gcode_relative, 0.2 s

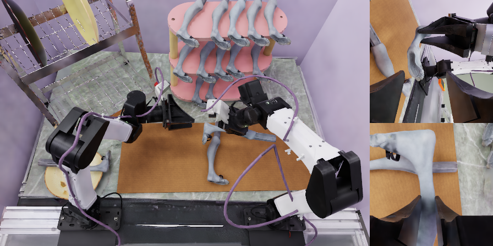R 284 -157 132, 25 50 -83, 97 -16 20, 21. L 294 -17 160, 15 -99 -6, -29 -10 95, 64. Camera -184 19 944, 52 -2 -86, 0 -100 3

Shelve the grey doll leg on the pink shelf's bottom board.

T1 G91 G1 X0.2 Y0.1 Z0.6 A0.0 B-0.1 C0.2 S0.0
T2 G91 G1 X-0.4 Y-0.3 Z-0.9 A0.0 B-0.2 C0.0 S64.7
